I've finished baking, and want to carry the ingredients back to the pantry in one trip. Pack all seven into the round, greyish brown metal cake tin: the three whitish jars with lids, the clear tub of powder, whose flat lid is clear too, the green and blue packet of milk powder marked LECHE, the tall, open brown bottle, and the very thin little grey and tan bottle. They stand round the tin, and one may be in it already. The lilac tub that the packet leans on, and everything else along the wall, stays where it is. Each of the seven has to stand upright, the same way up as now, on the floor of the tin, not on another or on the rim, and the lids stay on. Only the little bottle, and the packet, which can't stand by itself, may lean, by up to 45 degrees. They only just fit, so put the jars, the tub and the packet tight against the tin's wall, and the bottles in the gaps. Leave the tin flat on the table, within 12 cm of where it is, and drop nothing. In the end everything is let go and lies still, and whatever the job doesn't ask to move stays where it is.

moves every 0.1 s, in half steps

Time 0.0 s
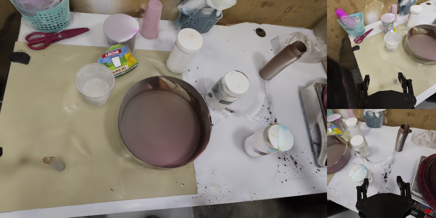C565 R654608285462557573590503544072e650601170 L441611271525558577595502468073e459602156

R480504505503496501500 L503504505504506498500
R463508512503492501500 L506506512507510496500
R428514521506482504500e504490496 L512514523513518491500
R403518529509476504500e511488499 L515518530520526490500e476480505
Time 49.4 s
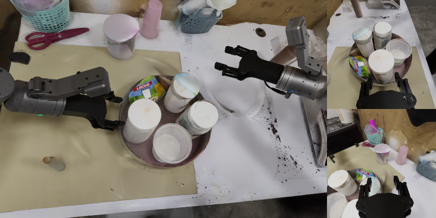C565 R564608333424538552556499583058e670592241 L502630297582556514517500401055e425577212

R610496590505516506505e509498482
R610494590506516508500e503506487
R613498582506516508500
R617500575504516504500
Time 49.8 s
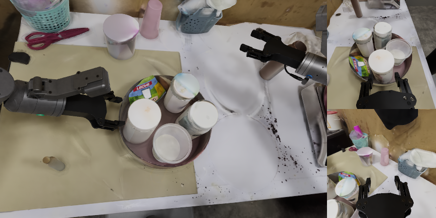C565 R585607349427531561564499577061e672591238 L502630297582556514517500401055e425577212

R626502564502516504500
R629502556502516504500
R634506544500516500506e505496484
R634508535499516498506e505500484
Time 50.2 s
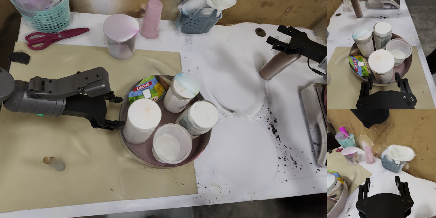C565 R610607359433530568571499571065e673589236 L502630297582556514517500401055e425577212

R637512531500518500505
R635518528500518500500
R633530520497516499500
R631540515496516497500
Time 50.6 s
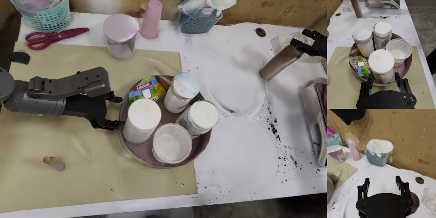C565 R636611363440531574578499563067e674588234 L502630297582556514517500401055e425577212

R621552508494516496500
R608558501495514498500e492520502
R577546497496508497500e492522502
R551532499498506501500
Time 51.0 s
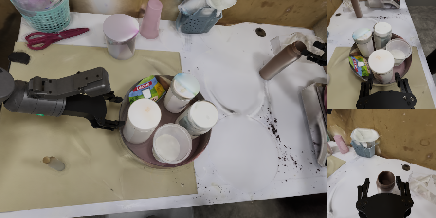C565 R654621363446535577582500557067e673590234 L502630297582556514517500401055e425577212

R523512502
R508504503
hold
hold
R491516518
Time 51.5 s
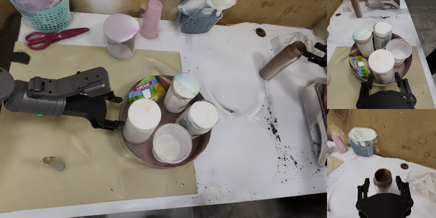C565 R656623364447534578583500556067e672591235 L502630297582556514517500401055e425577212

R480532535
R472540539
R476534537
R486518521500500500492
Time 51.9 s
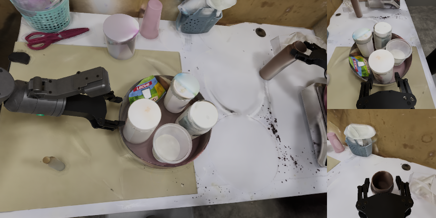C565 R652630371447534578583500556067e668596242 L502630297582556514517500401055e425577212

R493504508500500500492
R503498501500500500484
R503500501500502500484
R502502499500502500487
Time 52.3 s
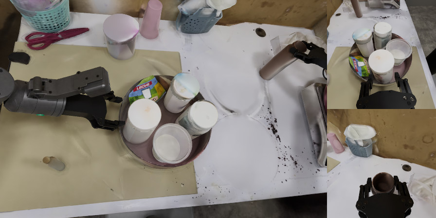C565 R651630371447534578583500556057e667596243 L502630297582556514517500401055e425577212

R502502499500500500488
R502502499500500500492
R502502499500500500492
R500484500500500500492
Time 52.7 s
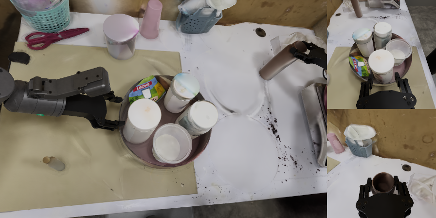C565 R651630371447534578583500556057e668596242 L502630297582556514517500401055e425577212

R497466499
R483432493500494500490
R469406487503488501490
R451396478504482500490
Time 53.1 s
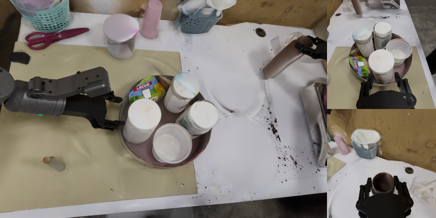C565 R647619368443536574580501560057e670592241 L502630297582556514517500401055e425577212

R440398470504480500490
R435400468504478500490e508484494
R435400468504476500490e504488503
R433400469504478503490
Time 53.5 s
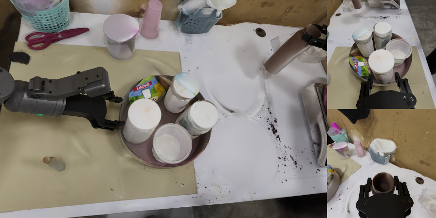C565 R634602362433536564569501572057e672588240 L502630297582556514517500401055e425577212

R431404465504478503490
R424414460505476502490
R415424456504474500490
R405444450503472501490
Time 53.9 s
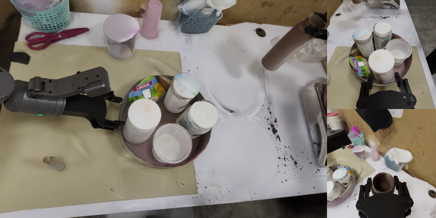C565 R619588353423536552556501583057e673585241 L502630297582556514517500401055e425577212

R401458447503472501490
R396478445503472501490
R393486444503472501490
R392490442501472502490
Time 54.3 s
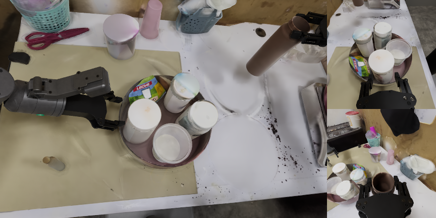C565 R599585343414536538540501591057e671587244 L502630297582556514517500401055e425577212

R393490440501472502490
R393490440503472501490
R394490442503472501490
R394490442502472504490
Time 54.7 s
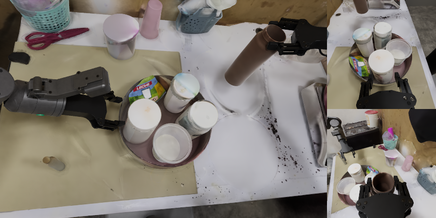C565 R578585331409535521523501597057e667590249 L502630297582556514517500401055e425577212

R394490442502472504490
R396492441501472502490
R395490439503472501490
R395490439503472501490
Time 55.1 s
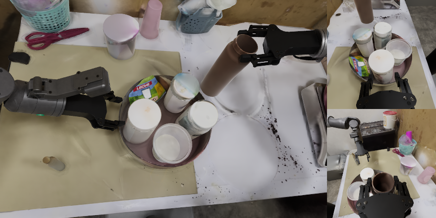C565 R558585320407535504505501600057e660593256 L502630297582556514517500401055e425577212

R393490440501472502490
R401490442501474502490
R408490446501476502490
R433490460503482501490
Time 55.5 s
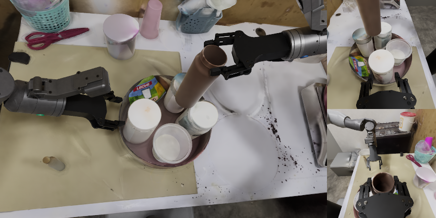C565 R539585309407535489488501599057e651596265 L502630297582556514517500401055e425577212

R452492473503486501490
R478494488501494502490
R491494496
R499492498
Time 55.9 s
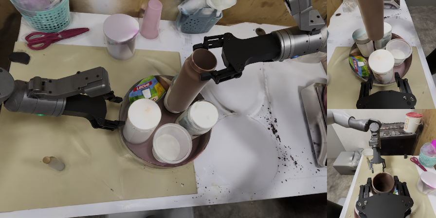C565 R535585307408535485485501599057e648596267 L502630297582556514517500401055e425577212

R499492498
R499492498
R499492498
R499494498
R499496498
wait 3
R497518499
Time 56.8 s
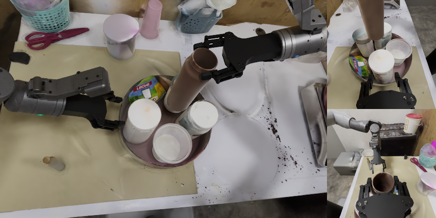C565 R535585307407534485484500599057e648596267 L502630297582556514517500401055e425577212

R495540498
R496570497
R499586498
R502596499
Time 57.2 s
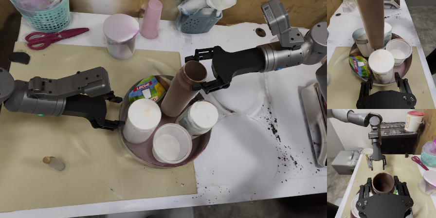C565 R534597307407534485484499599057e649601263 L502630297582556514517500401055e425577212

R504598503
R504598500
R504596500
R503594501
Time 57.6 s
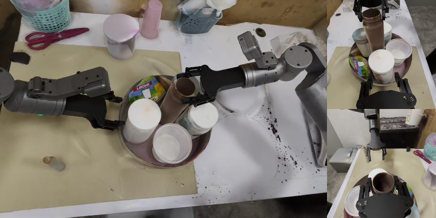C565 R534615307407534485484499599057e649606259 L502630297582556514517500401055e425577212

R503592501
R501572497
R501554497
R500534500
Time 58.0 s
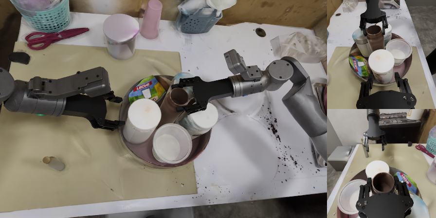C565 R534627307407534485484500599057e648609256 L502630297582556514517500401055e425577212

R500528500
R502516499499500498516
R501510497499500498516e504494503
R502506499500500500512
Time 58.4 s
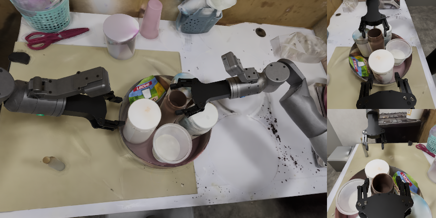C565 R534629307407534485484500599070e648609256 L502630297582556514517500401055e425577212

R504508498
R504508500
R504510500
R504508500
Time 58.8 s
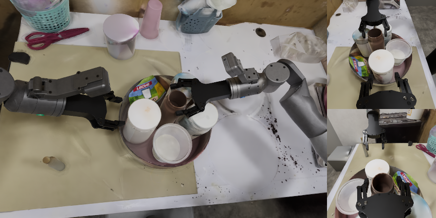C565 R534629307407534485484500599071e648609256 L502630297582556514517500401055e425577212

R503506501
hold
hold
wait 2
R500482500
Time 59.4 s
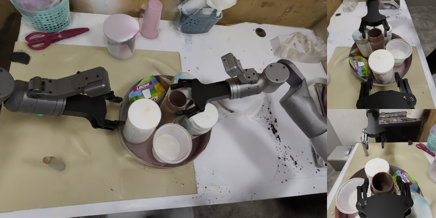C565 R534629307407534485484500599071e648608257 L502630297582556514517500401055e425577212

R500464500
R502438499 L496498497501500497500
R504426500 L493496495500498496500
R521448505502508499500 L466492477503492485500
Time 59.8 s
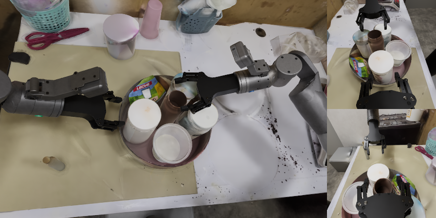C565 R535619307407535486485501599071e651606257 L501628296584551515517501402055e425574210

R536474509501514497500 L445484463509486473500
R556494510500520496500 L414496441508478471500
R565494510500522496500 L401504429507474470500
R570498509499524494500 L392514425503472476495
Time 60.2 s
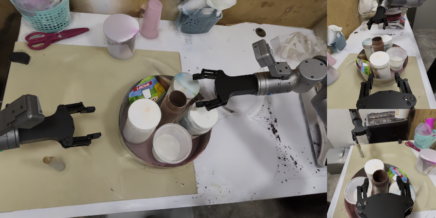C565 R547617310407538499500501600071e660602249 L486624286590528532532504405055e425558200

R570498509499524494500 L393516422502474481495
R570498509500524496500 L396518423499474489494
R571498511500524496500e540478442 L396524423497474495495
R563498509499522494500e532480448 L408532430496478500495
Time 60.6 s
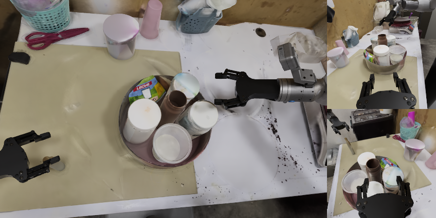C565 R561617312410541515517501599071e668597239 L465627272585520548549502413048e427549197

R555498506498520496500 L419544438495480503500
R538498503499512498500 L445536458495486503500
R523500502501508497500 L465532471495492503500
R509496500 L485516488
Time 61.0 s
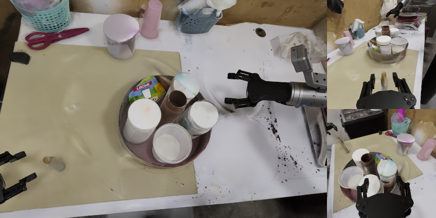C565 R568617313413543523526501597071e672593233 L455633264580522555556501417046e427548197

R501496497 L495508494
R497496499
R497496499
R497496499
R497496499
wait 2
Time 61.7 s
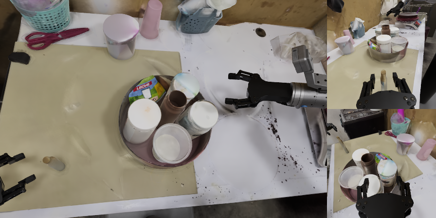C565 R568617313413543523526501597071e673593233 L455633264580522555557500418046e427549197

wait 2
L516514510
L533530521
L542534526501500497492
L537532524499500498492
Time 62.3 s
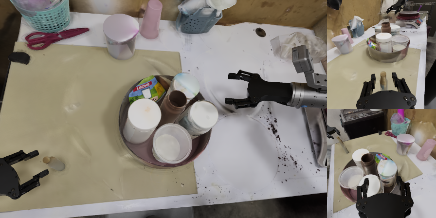C565 R568617313413543523526501597071e673593233 L461639267580523555557500418041e426553199

L521518514499500498484
L508504507502500499484
L501500502500500500484
L501500502500500500484
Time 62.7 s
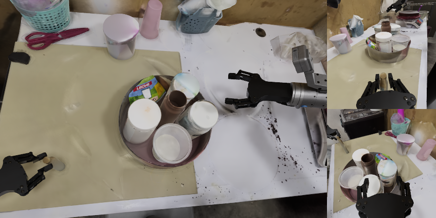C565 R568617313413543523526501597071e673593233 L462641269580522555557500418021e425555199

L501498502500500500486
L501498502500500500489
L500498500500500500490
L500500500500500500492
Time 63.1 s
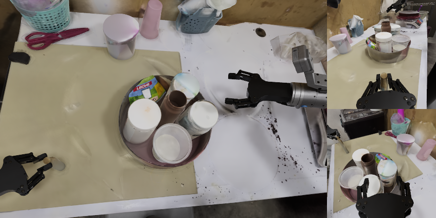C565 R568617313413543523526501597071e673593233 L463641269580522555556500417018e425554199

hold
L500482500
L501466502
L512440510
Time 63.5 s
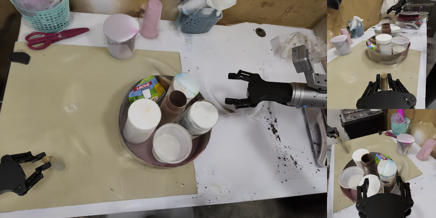C565 R568617313413543523526501597071e673593233 L463636269580523555557499418018e426551198

L525424519502502499490
L542416530503504501490
L556418535503506501490e520460468
L562416538502508499490e518468469
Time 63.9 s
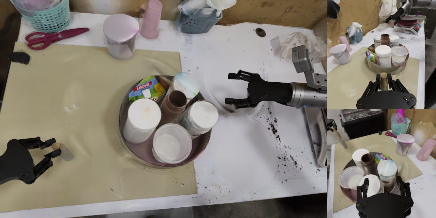C565 R568617313413543523526501597071e673593233 L472621274582523552554499416018e430541193

L561416541502508499490
L570424541503510501490
L578430539503512501490
L593454525504518500490
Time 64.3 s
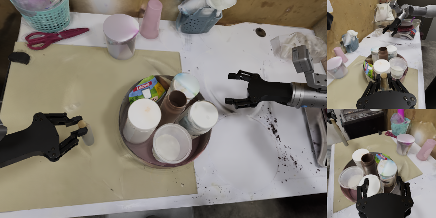C565 R568617313413543523526501597071e673593233 L486608282586523546548499412018e431539191

L604478515504522500490
L613492501501520497490
L612492495501514497490
L604494488501510497490
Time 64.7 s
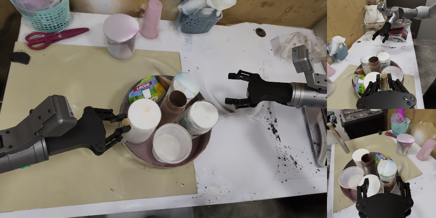C565 R568617313413543523526501597071e673593233 L507606283590523537538500407018e428545194

L596494485501510497490
L572496488499508498490
L552496492
L525498496
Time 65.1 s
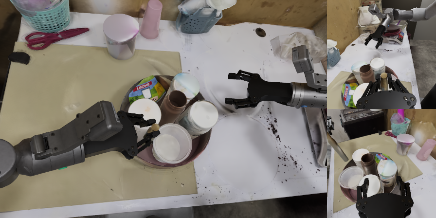C565 R568617313413543523526501597071e673593233 L520606281592523533534500406018e427550197

L510498497
hold
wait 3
L496518502
L494538505
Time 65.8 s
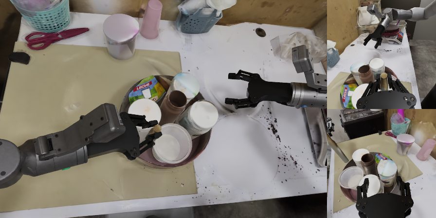C565 R568617313413543523526501597071e673593233 L521607280592522532533500406018e426551197

L494562505
L496576502
L500584500
L500586500
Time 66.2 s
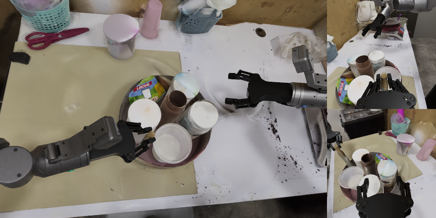C565 R568617313413543523526501597071e673593233 L520623281592523532533501406018e424562202

L500584500
L497580499
L500560500
L500542500
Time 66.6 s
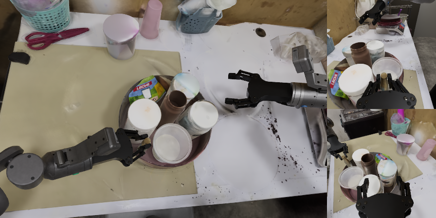C565 R568617313413543523526501597071e673593233 L520637281592522533533500406018e424573205

L500526500
L497522499
L500512500500500500514
L500504500500500500510
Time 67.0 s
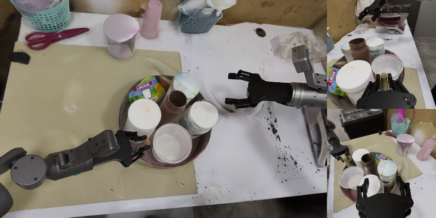C565 R568617313413543523526501597071e673593233 L520640281592522533534500406023e425575206

L500500500500500500507
hold
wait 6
L500482500
L499464498
